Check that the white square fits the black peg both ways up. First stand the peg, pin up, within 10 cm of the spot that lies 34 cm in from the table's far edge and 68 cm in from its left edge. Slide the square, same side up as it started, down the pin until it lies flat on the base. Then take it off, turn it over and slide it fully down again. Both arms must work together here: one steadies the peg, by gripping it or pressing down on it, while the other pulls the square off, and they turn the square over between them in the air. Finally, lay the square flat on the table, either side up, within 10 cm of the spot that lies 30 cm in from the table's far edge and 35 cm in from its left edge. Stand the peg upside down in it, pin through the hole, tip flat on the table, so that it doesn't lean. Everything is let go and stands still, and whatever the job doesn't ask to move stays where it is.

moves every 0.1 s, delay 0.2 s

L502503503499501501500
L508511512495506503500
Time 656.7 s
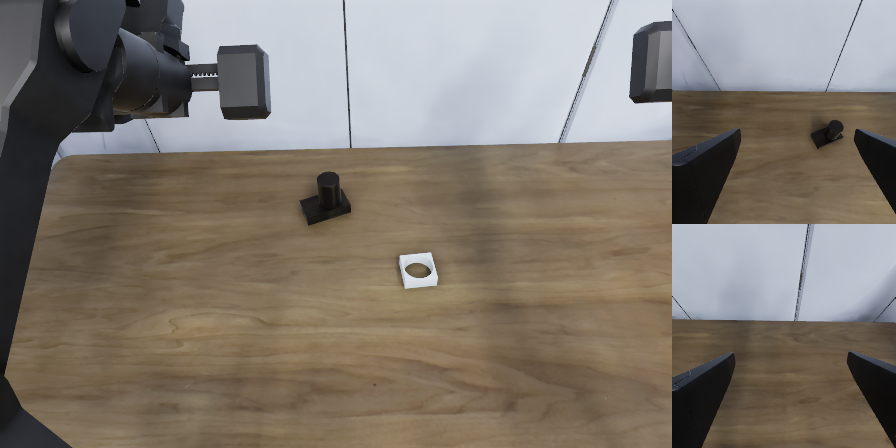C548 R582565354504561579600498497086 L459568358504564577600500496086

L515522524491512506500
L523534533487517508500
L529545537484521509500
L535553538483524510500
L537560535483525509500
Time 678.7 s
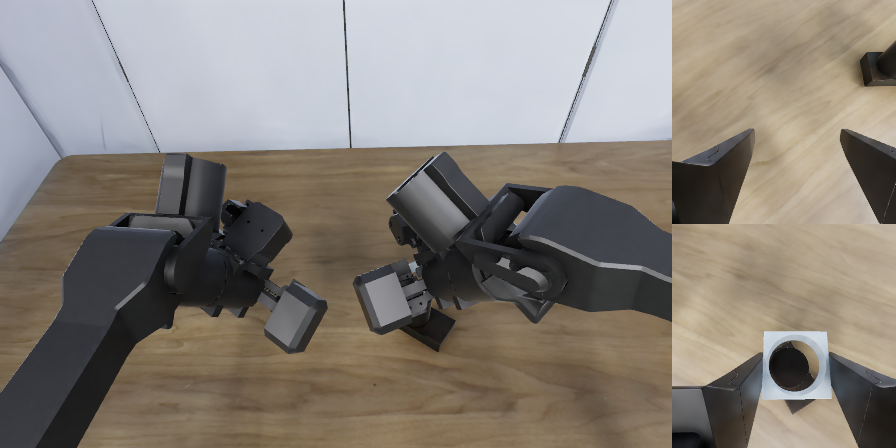C548 R516617332479583552592500538041 L476619330536582544577500436064

R497502499
R497503499500499500490
R498502499
hold
hold
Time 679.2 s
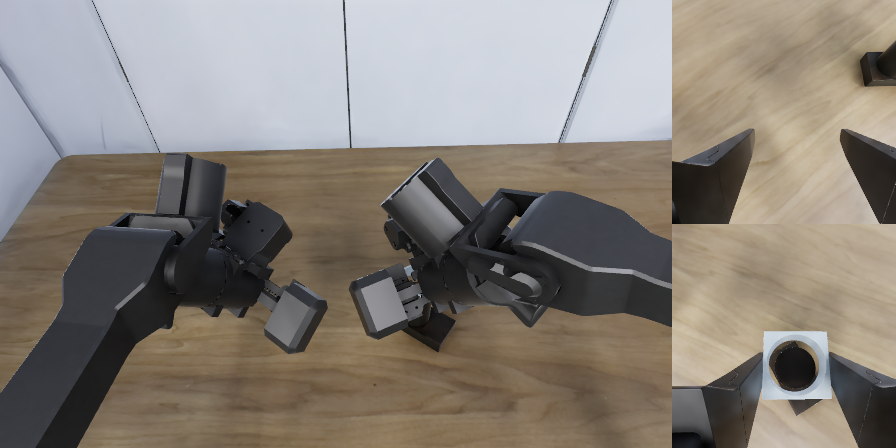C548 R515618331478583552592500539041 L476619330536582544577500436064

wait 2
R501501500
R502503499
R501504499
R500505499
R500506500
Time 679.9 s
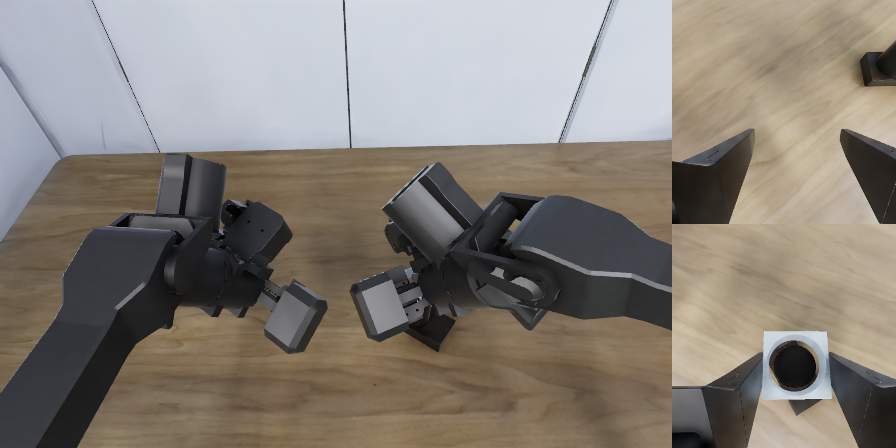C548 R516620331478583552592500539041 L476619330536582544577500436064

R501507500
R501508500
R500509501
R500511501
R499511500
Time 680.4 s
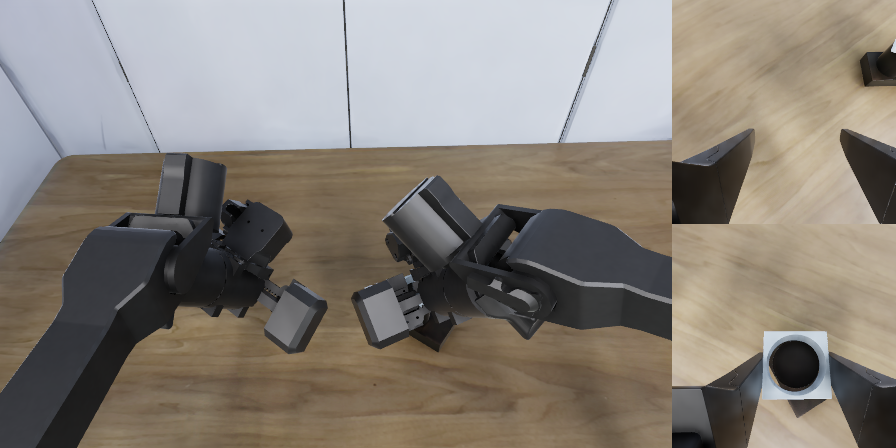C548 R516623331478583552592500539041 L476619330536582544577500436064

R500511500
R500511500
R500511500
R500511501
R500510500
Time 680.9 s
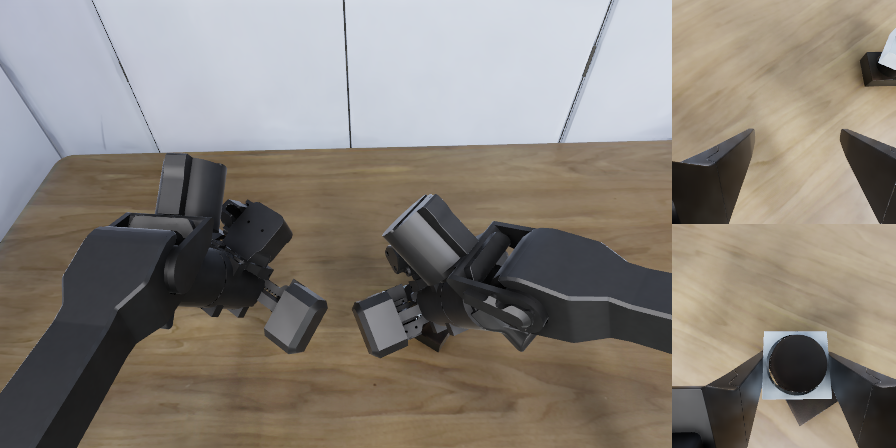C548 R516629331478583552592500539041 L476619330536582544577500436064

R500509500
R500506500
R500504501
R500502500
hold
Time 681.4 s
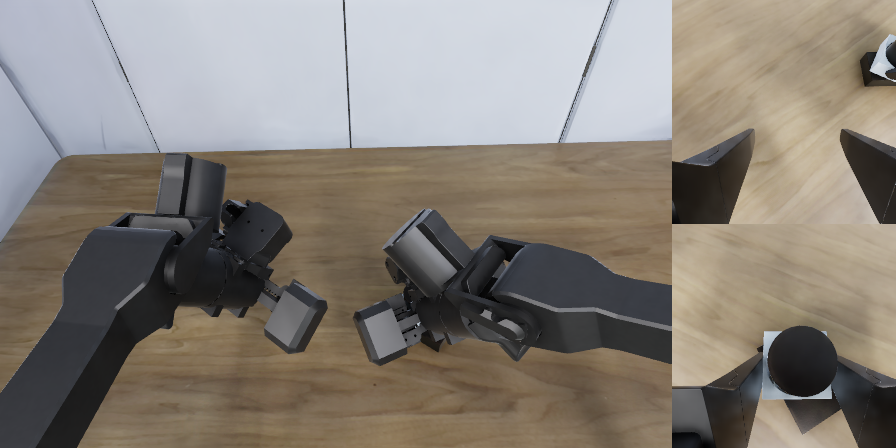C548 R516632331478583552592500539041 L476619330536582544577500436064

R500500500500500500524
R500500500500500500524
R502499495500500500523 L505501500499502500500
R504498491 L511502500499505500500
R505497489 L514503500500506500500
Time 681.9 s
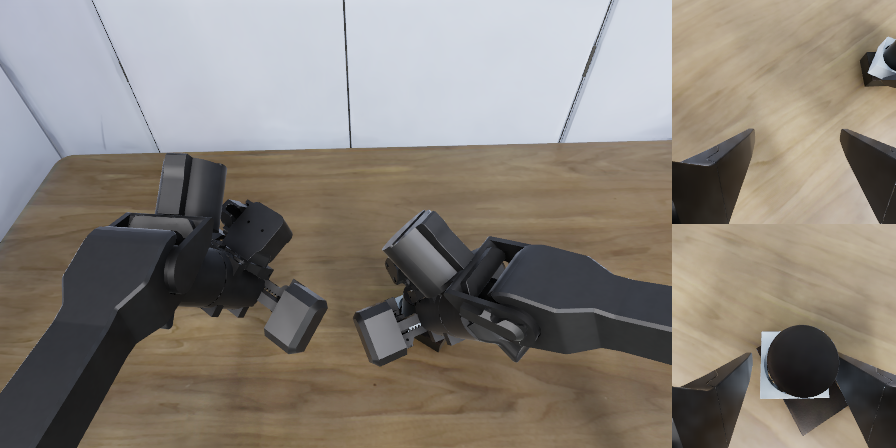C548 R516632330478583552592500540066 L477619330536582544577500436064

R505496489 L514503499500506500500
R505496488 L514503499500506500500
R505496489 L514503499500506500500
R506497490500497503500 L514503499500505500500
R507499490500494504500 L513504499500505500500
